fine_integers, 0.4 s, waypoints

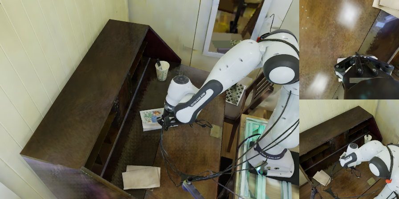R 499 2 39, 11 11 -99, 87 46 15, 0. Camera 378 709 1137, 18 -61 -77, -96 -29 0
49926,160,3911,15885,26543,2402,36

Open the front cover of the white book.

51591,-177,1648,15845,26314,2546,0
